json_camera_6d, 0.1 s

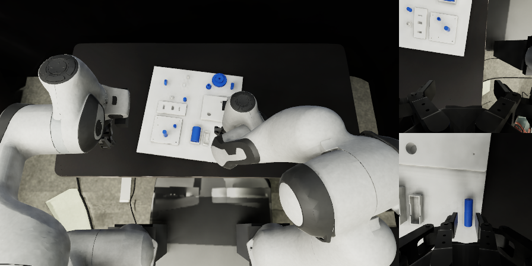R 118 16 1096, 0 31 95, 100 7 -3, 27. L -246 -15 825, 1 30 95, 2 95 -30, 85. Camera 1108, 0 -31 -95
{"right": {"position": [0.118, 0.016, 1.096], "rotation": [0.071, -0.949, 0.308, 0.997, 0.067, -0.025], "gripper": 0.027}, "left": {"position": [-0.246, -0.015, 0.825], "rotation": [1.000, -0.019, -0.004, 0.017, 0.953, -0.302], "gripper": 0.085}}

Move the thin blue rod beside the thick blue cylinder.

{"right": {"position": [0.121, 0.017, 1.100], "rotation": [0.070, -0.949, 0.308, 0.998, 0.067, -0.021], "gripper": 0.027}, "left": {"position": [-0.246, -0.015, 0.825], "rotation": [1.000, -0.019, -0.004, 0.017, 0.953, -0.302], "gripper": 0.085}}
